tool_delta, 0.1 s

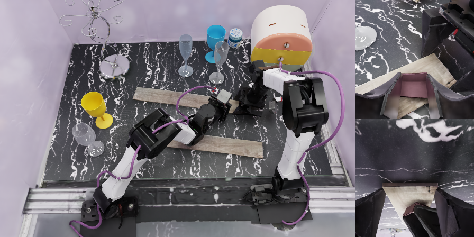R 226 950 567, -16 99 3, -19 0 -98, 69. L 173 929 571, 62 14 78, 78 1 -62, 36. Camera 962, -3 88 47, 100 3 0

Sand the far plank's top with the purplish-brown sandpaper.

R508503529499503499482 L479465482509493510464
